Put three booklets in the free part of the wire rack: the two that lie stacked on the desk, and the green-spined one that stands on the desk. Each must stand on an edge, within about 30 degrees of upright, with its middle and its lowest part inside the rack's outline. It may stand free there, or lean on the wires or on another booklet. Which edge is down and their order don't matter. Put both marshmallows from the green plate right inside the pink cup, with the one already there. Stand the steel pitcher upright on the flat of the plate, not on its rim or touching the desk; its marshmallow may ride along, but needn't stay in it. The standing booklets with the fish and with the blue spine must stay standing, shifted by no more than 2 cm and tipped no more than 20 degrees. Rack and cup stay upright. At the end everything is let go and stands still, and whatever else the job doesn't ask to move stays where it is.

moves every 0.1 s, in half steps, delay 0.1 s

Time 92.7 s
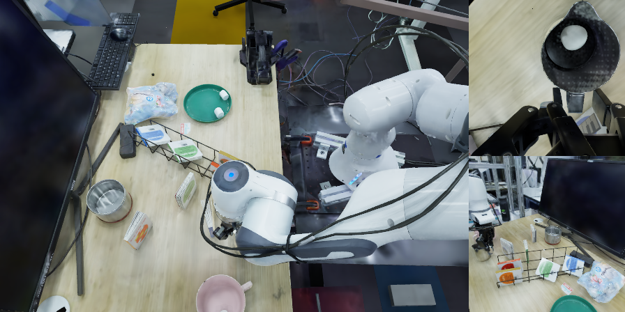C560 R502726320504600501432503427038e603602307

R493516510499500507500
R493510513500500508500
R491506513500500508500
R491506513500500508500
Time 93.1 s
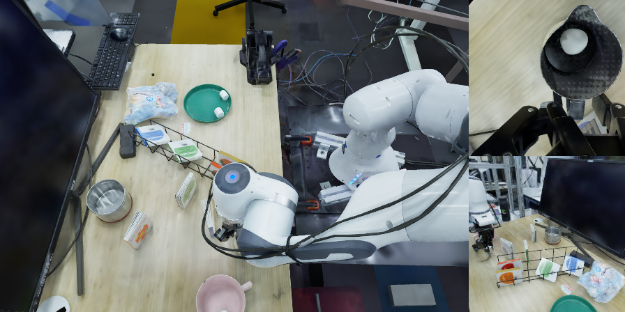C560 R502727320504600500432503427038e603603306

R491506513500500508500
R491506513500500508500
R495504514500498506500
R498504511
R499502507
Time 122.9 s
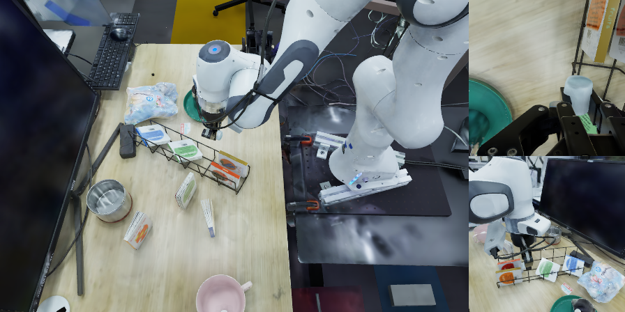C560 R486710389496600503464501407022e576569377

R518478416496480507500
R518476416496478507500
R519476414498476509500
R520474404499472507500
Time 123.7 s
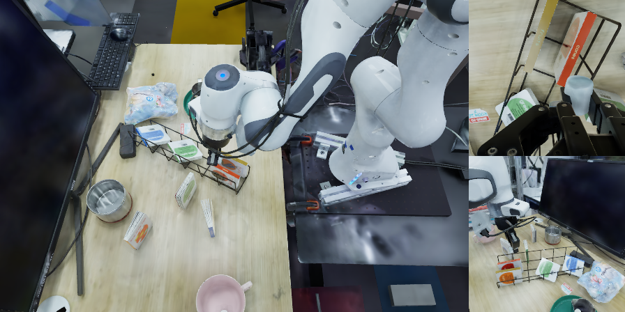C560 R486706365491600502488501401022e582567376

R519482423497478506500
R521486421497476506500
R519488420497476506500
R517488407496472507500
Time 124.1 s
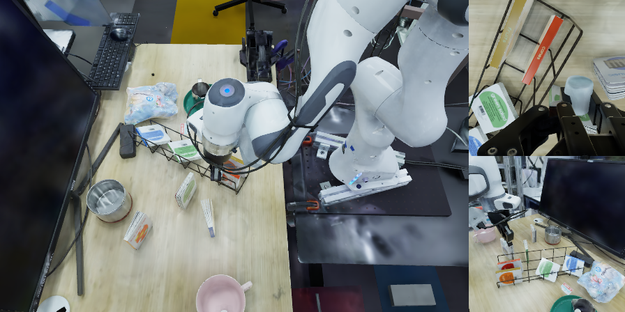C560 R487704353489599501499501400022e583567375

R517490426497476506500
R514492423497474506500
R512494419497472506500
R510498409497468506500
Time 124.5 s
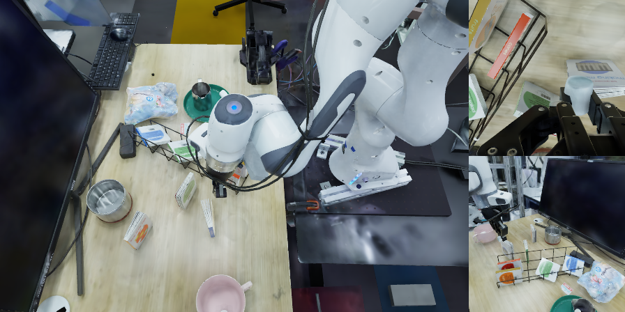C560 R488703341487599500511501401022e584567373

R508500426496474504500
R505506423496474504500
R502510418496474504500
R502512407496470504500
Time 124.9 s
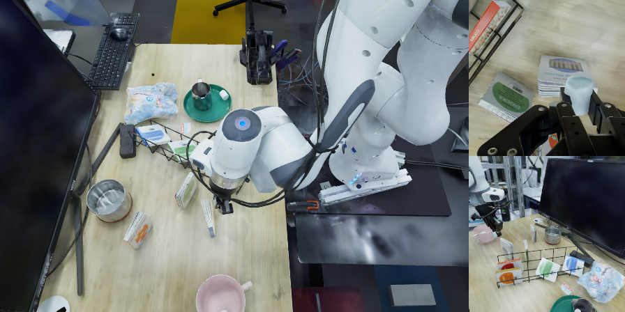C560 R490703330485599497524501403022e583567371

R501512422497476503500
R501514419497476503500
R499514415497474503500
R500514405496470504500
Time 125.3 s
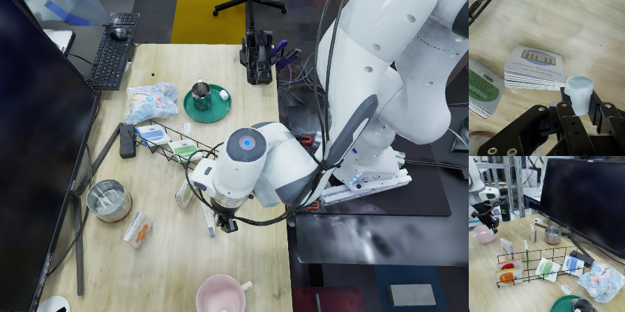C560 R491704318484598495535501406022e580568367

R499512421497476503500
R499514421497474503500
R498514417497472503500
R499514404496470504500
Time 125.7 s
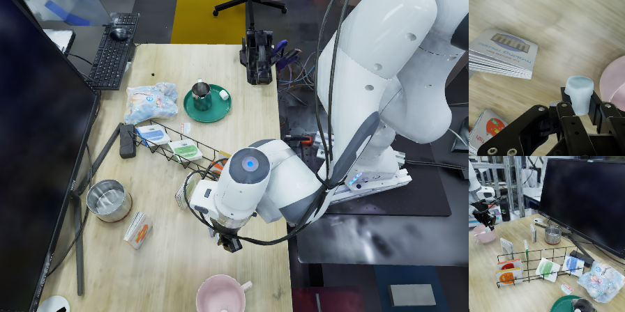C560 R491705306483598492547501412022e577569362

R499512421497476503500
R501514419497476503500
R499514415496474504500
R499514409496472504500
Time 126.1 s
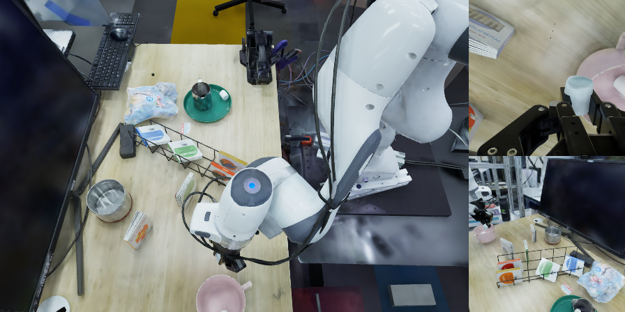C560 R492707294483598489557501418022e574571356

R498514422497476503500
R498512428497478503500
R497510438497480503500
R498508443497482503500
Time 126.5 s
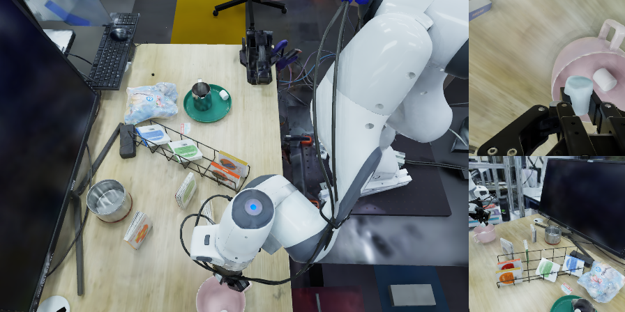C560 R492708283483598486566501425022e572573352

R499508450497484503500
R499508456497486503500
R500506465496488502500
R500506467496490502500
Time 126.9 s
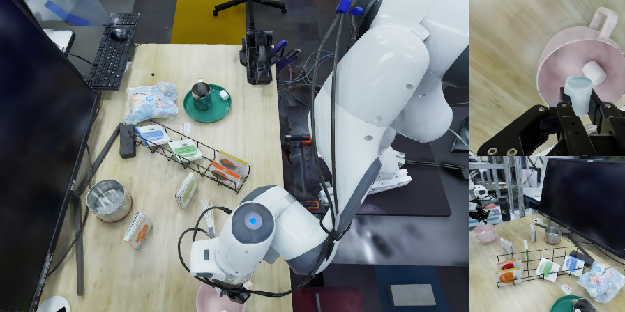C560 R492709277483597485571502429022e570575349

R499504472496490502500
R500504473497490503500
R500504473497492503500
R500502479499492501500
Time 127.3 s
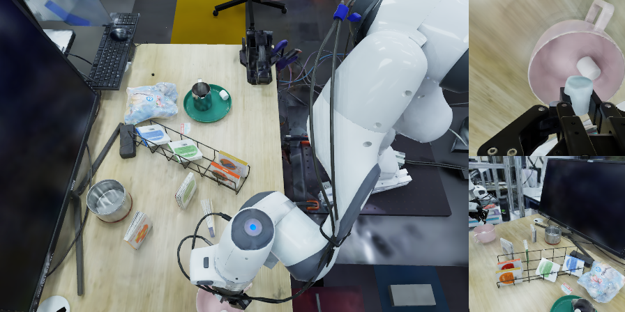C560 R492709273483597484573501432022e569576347

R499502483499494501500
R500502489
R500502492
R501502493
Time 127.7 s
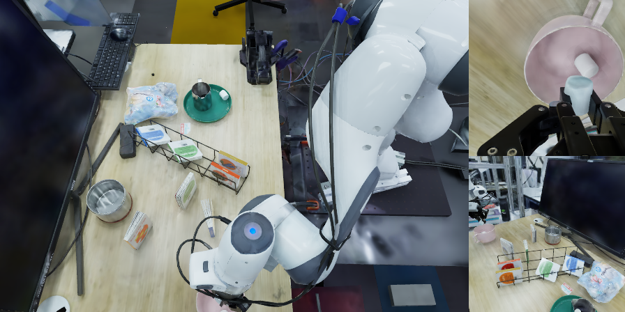C560 R492710272483597483574502433022e568576346

R503500494
R503500494
R501500496
hold
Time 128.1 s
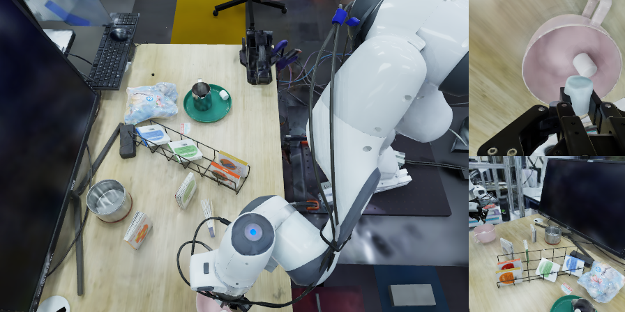C560 R492710271483597483575502434022e568577346

hold
hold
hold
hold
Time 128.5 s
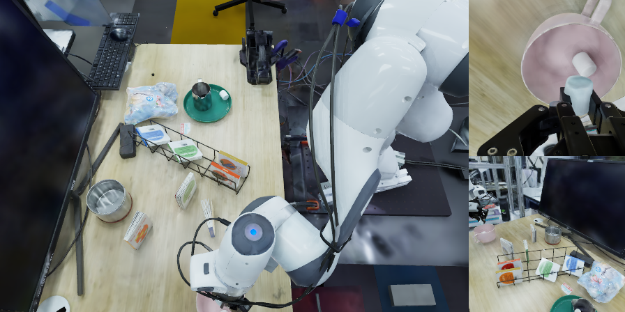C560 R492710271483597482575502434022e568577346

hold
hold
R500526500
R499552501
R497574503
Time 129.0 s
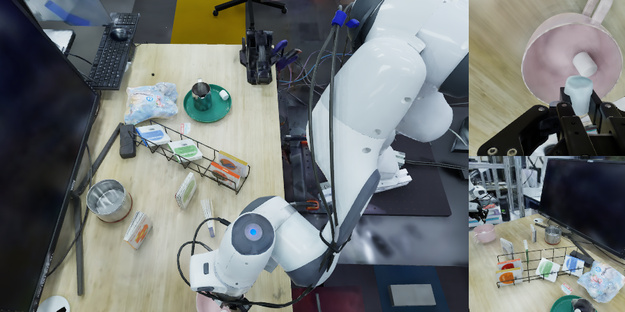C560 R492711271483597482575502434022e568577345

R497584503
R496566502
R494556500
R493542496
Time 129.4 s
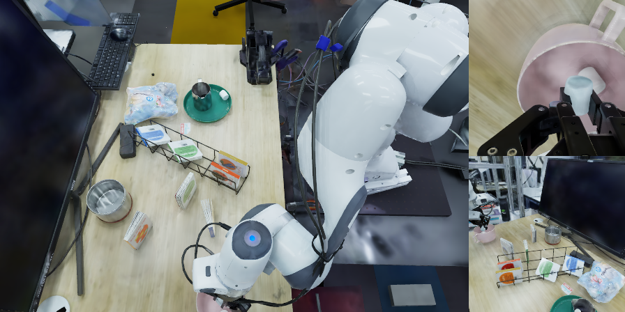C560 R492722272483597483575502434022e563581340

R493536496
R493532496
R494526497
R494522497
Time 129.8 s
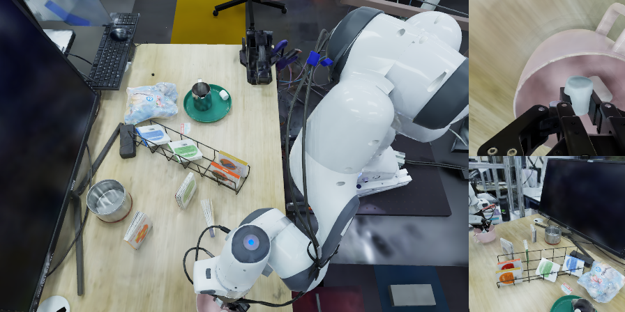C560 R492727272482597483575502434022e561585337

R496520496
R496520496
R496520496
R496518496
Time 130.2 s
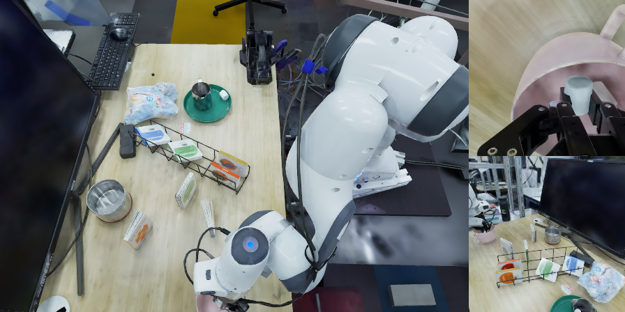C560 R491731272482597483575503434022e559586336

R496512496
R496506496
R497502494
R498500496
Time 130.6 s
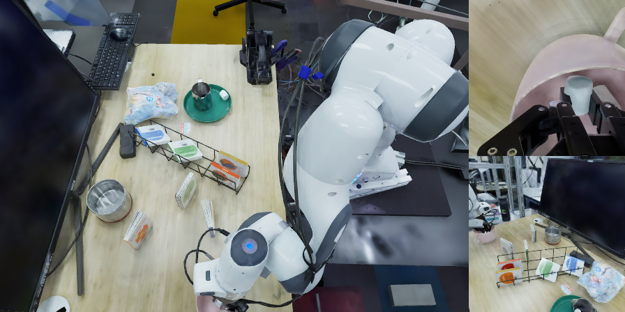C560 R491732272482597483575503434022e558588335

hold
hold
hold
hold
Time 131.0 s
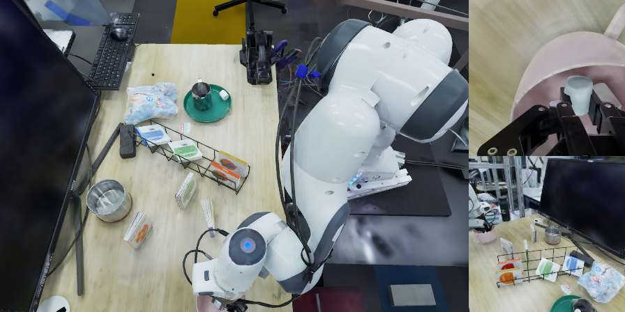C560 R490732271483597482575502434022e557588335

hold
hold
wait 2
R500500500500500500514
R500500500500500500514
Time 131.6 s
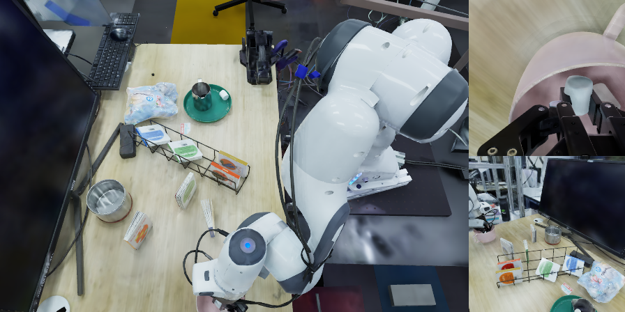C560 R491732271483597482575501434024e557588335

R500500500500500500511
hold
hold
hold
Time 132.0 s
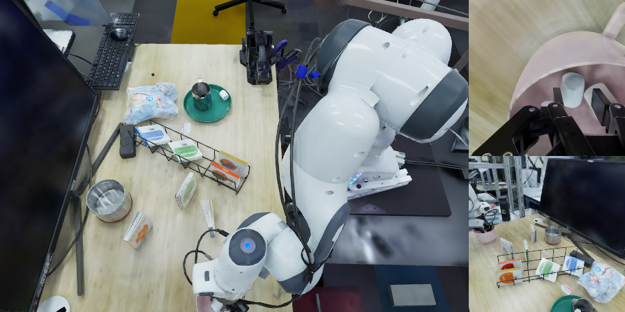C560 R491732271483597482575501434037e557588335

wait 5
R500456503
R500412503
R491386530501498499500
R488374560505496494500
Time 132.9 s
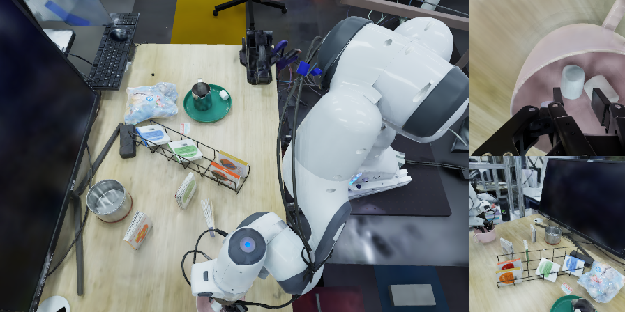C560 R489729270482597481575501434037e558586337

R486398590508492491500
R490426605508492491500
R496452608508490491500
R502466605508490491500
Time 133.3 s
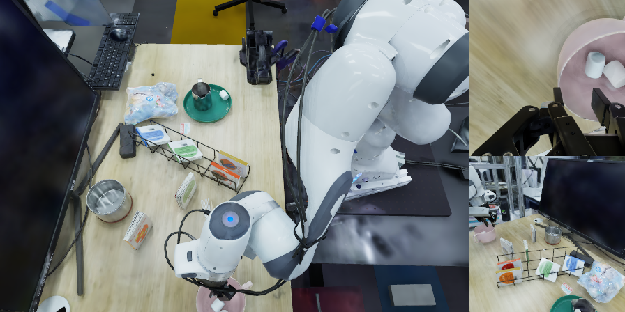C560 R483715280483597483577502436037e562579346

R502470599509490490500
R500468595508490488500
R498468593507490490500
R496468596507490490500
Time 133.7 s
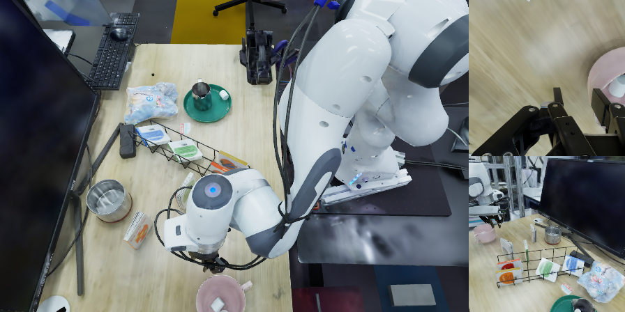C560 R478713295487598486580502440037e563577352

R496470596508490491500
R496474596508490491500
R493478597508490491500
R491480595507490490500
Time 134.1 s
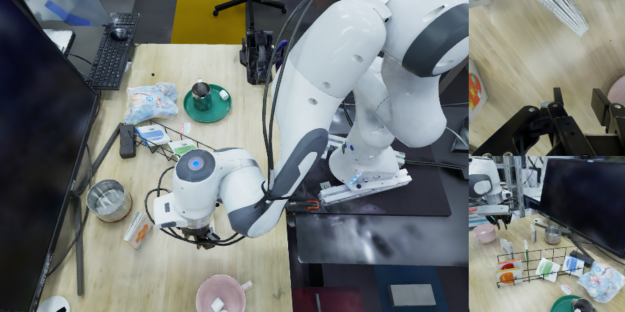C560 R474711309490599489583502444037e563575357

R490482594505490491500
R486484593505490491500
R486486590507492493500
R484488588508492491500
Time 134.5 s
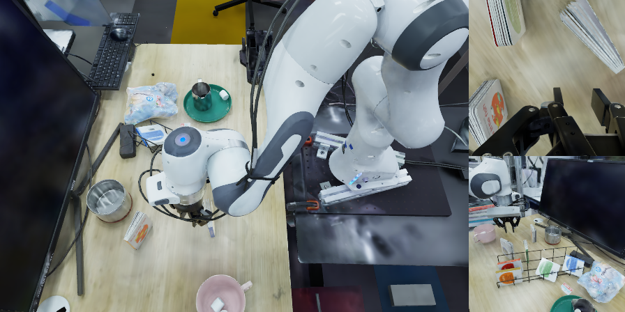C560 R470711323493599492585502448037e562575360

R483492587508490491500
R481494583508490491500
R486496563507492493500
R485500554507494493500
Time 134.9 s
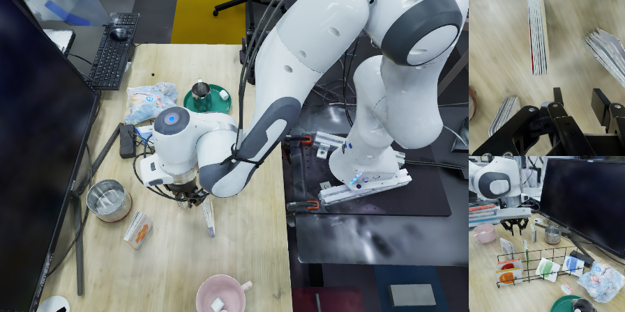C560 R466710336496600494587501451037e561575363

R488502546507494493500
R489502544507494493500
R490500540505494494500
R492500536505494494500
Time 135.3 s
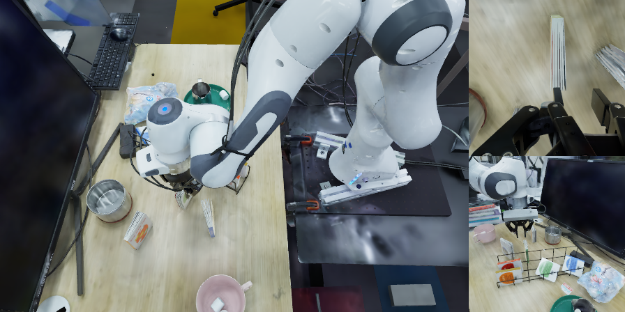C560 R464711343497600496588500453037e559576364

R494498530505496494500
R495498526505496494500
R497498524505496494500
R497498524505496494500
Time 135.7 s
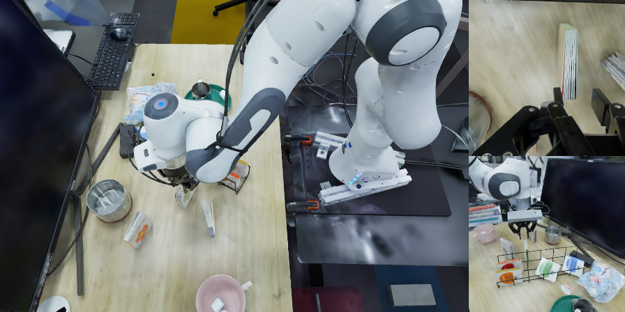C560 R462711346498600497589500455037e558576365

R498498526505498494500
R501496520504498496500
R502496515504498496500
R505496510504498496500
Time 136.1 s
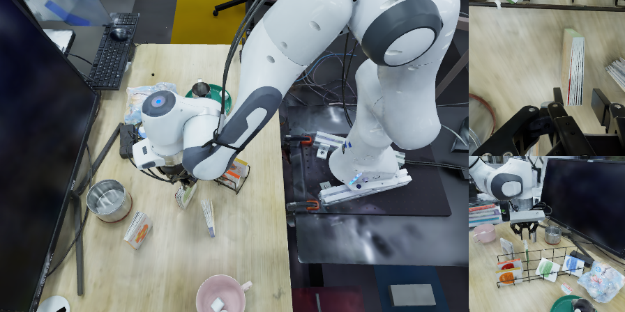C560 R461712349498600497589500455037e557577365

R503494508504498496500
R505494507504498496500
R505494507504498496500
R503496506
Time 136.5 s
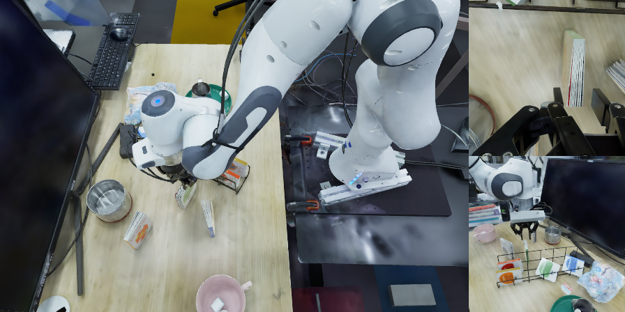C560 R462711349499600498590500456037e557577365

R502496504
hold
hold
hold
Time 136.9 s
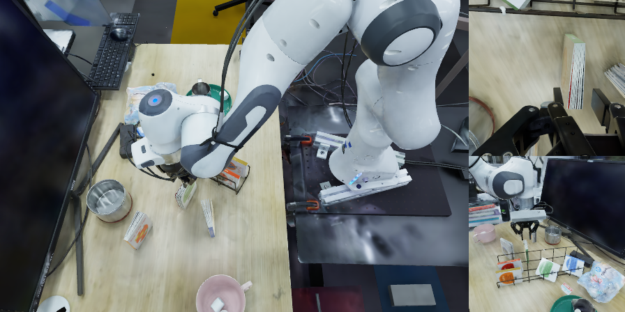C560 R462711350500600499590499457037e557577365

hold
hold
hold
hold
hold
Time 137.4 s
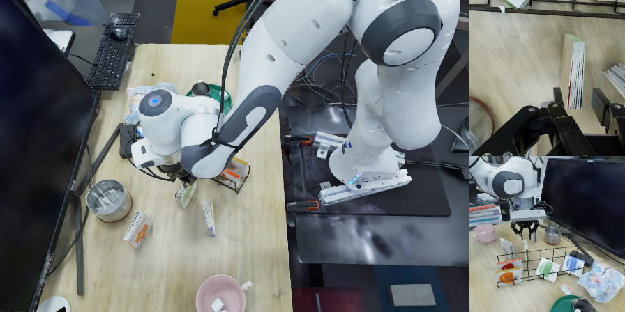C560 R462711350501600499590499457037e557577365

hold
hold
R506500497500498500507
R511500494500496500507
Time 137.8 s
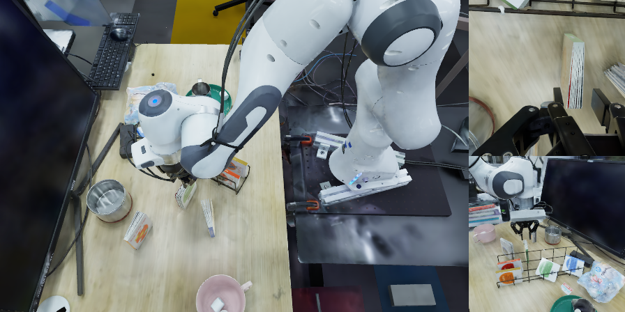C560 R462711350501600499590499456037e557577365

R510518495500496500507
R510532495
R507540498
R504544498
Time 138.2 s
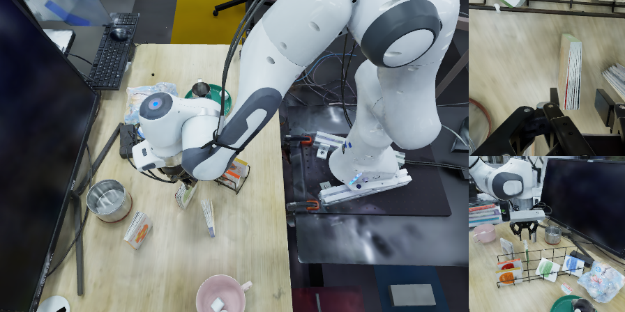C560 R463712349502600500590498457044e557577364

R499540499
R496530496497498506500
R494526495497498506500
R494522495497498506500
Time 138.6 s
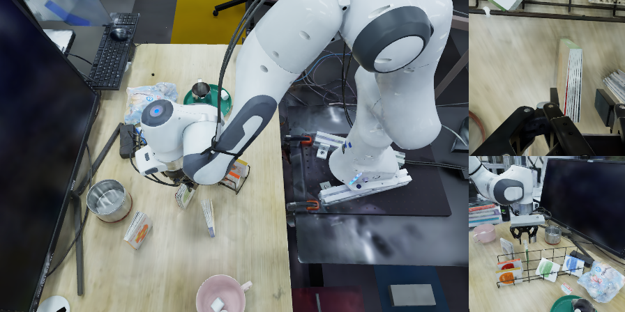C560 R464717350503600500590497457044e554579364

R494524495497498506500
R493526493496498507500
R494522492496498507500
R495516493496498507500
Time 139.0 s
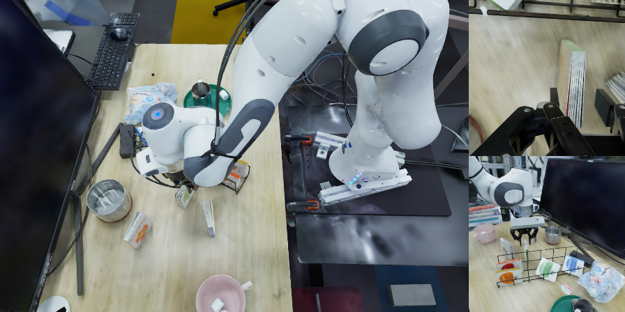C560 R464720350503600501590498457044e553580363

R497510492496498504500
R497506492496498504500
R497506492496498504500
R497506492496498504500
R498506493496498504500
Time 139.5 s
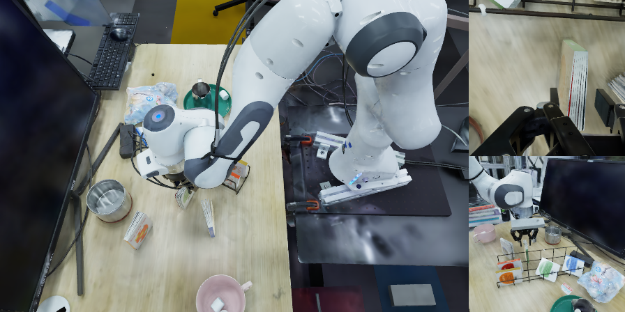C560 R463721350502600501590498457044e552580363

R500504497
hold
hold
hold
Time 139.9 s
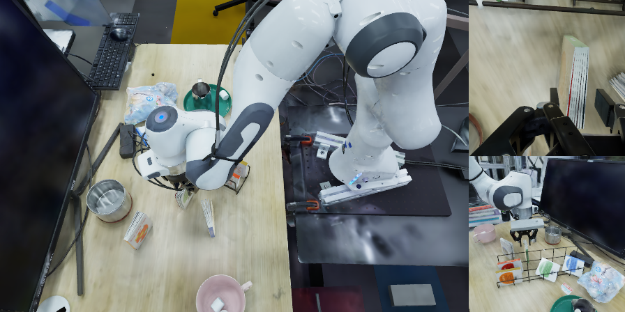C560 R463722349501600500591499458044e552580363

hold
hold
hold
hold
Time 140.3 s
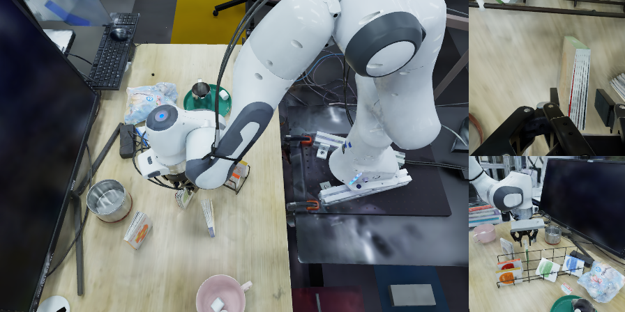C560 R463722349500600499591499458044e552580363

hold
R501498499500500500460
R500498500500500500460
R500498500500500500460
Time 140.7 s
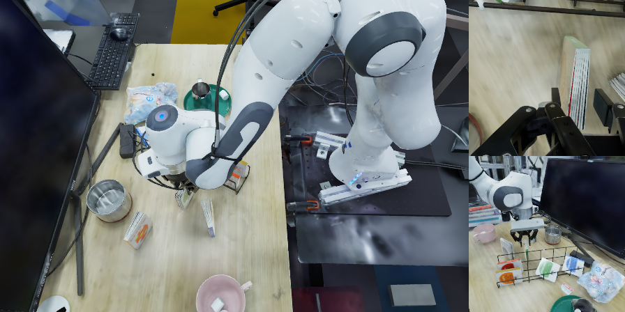C560 R463722349500600499591499458036e552580363

R500498500500500500468
R500498500500500500478
R500498500500500500481
R500498500500500500481
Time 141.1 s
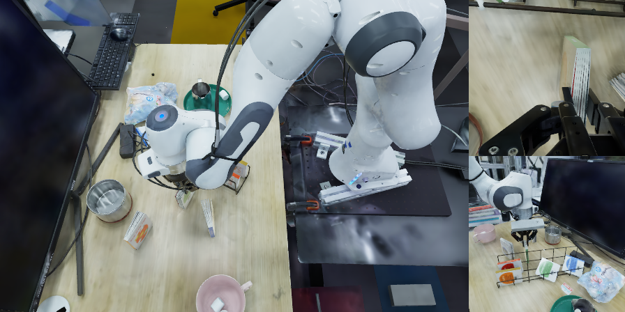C560 R463722349500600499591499458019e552580363

R500498500500500500481
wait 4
R500460500500510500490
R500424500500520500490
R501406501500536500490
R509404502500546497490
R513412504501552496490
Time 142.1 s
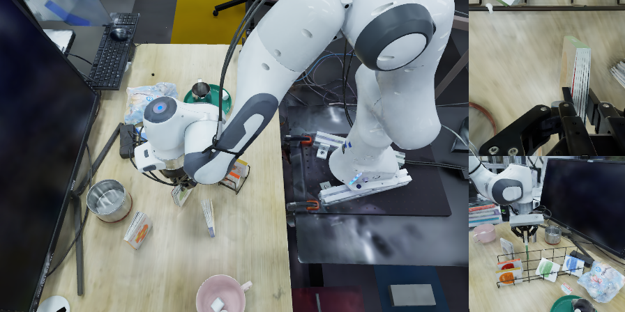C560 R461714349498600498586500449019e556578364

R516424504503554494490
R517434505504556493490
R517438511504556493490
R519442518505556494490
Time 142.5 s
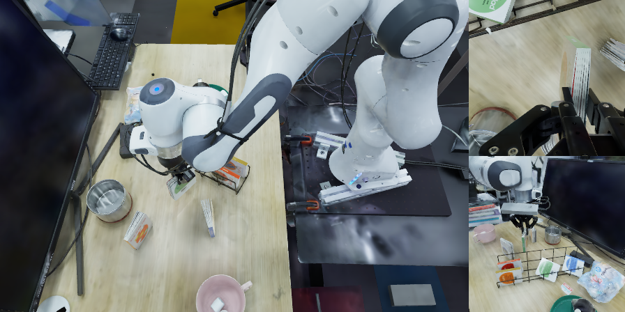C560 R462702349498600496570499428019e563574366

R519444523505556494490
R524450530505556494490
R530454535505558494490
R537462542505558494490
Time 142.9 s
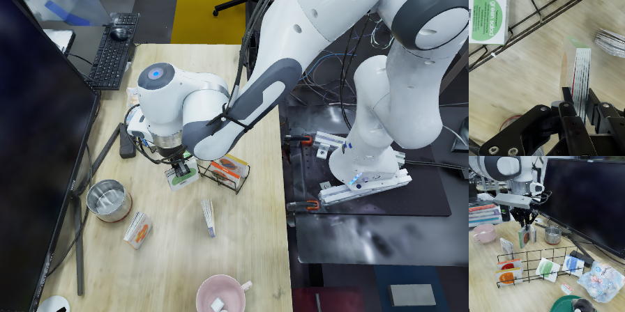C560 R463694351498600496547498412019e568572368

R543468548505556494490
R549476553505556494490
R551482557505556494490
R551488560505556494490
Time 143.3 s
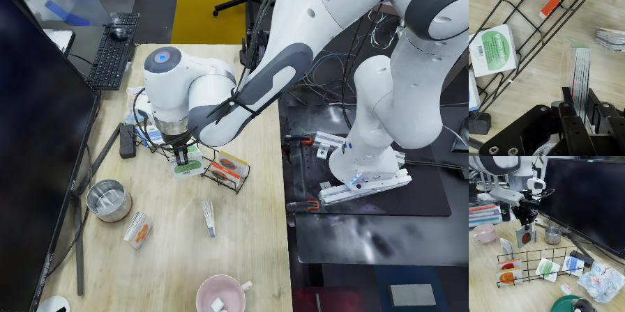C560 R466690358498600497521497402019e573570371

R551492560505558494490
R549498562503558494490
R549502562504558496490
R546506559504554496490
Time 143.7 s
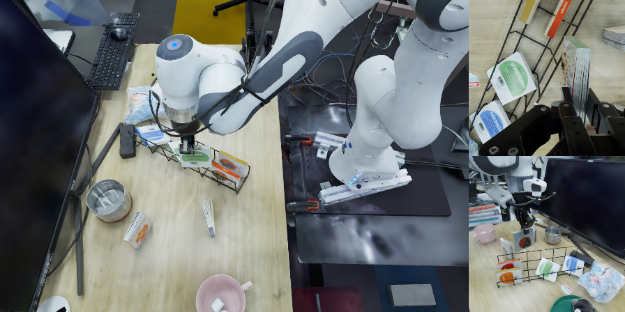C560 R472690366499600497493497400019e578568374

R541508553504548496490
R533508544504540498490
R523506532504528498490
R517504526506524500490
